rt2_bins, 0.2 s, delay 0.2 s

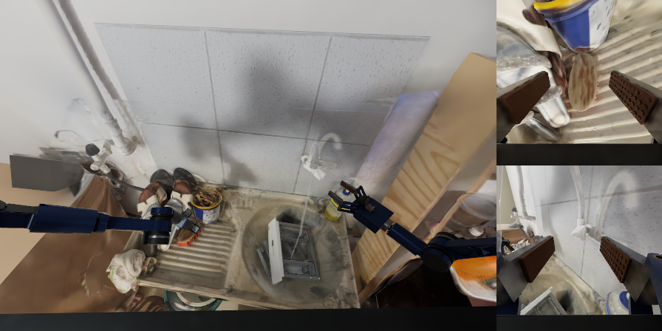R 511 -329 294, 79 61 0, 61 -79 8, 61. L 519 258 46, 40 1 -91, -47 -85 -21, 75. Base. Camera 21 -2 905, 71 -1 -71, -1 -100 0

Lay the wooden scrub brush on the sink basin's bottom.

0 128 128 128 128 128 128 52 128 127 128 128 128 128 0 128 128 128
